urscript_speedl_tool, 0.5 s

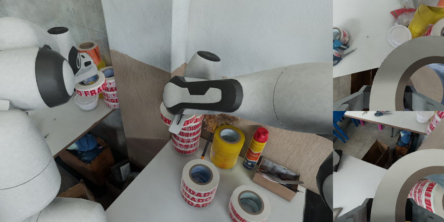R 34 544 570, -30 95 8, 25 0 97, 33. L -397 558 804, -7 98 20, 75 -8 66, 37. Camera 873, 0 66 75, 100 0 0

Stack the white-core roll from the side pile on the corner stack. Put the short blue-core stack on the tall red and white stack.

speedl(in_tool([-0.047, 0.164, 0.025, -0.06, 0.00, 0.15]), a=5) # right
rq_move(255) # right
speedl(in_tool([0.162, 0.085, 0.024, -0.02, 0.00, 0.00]), a=5) # left
rq_move(255) # left
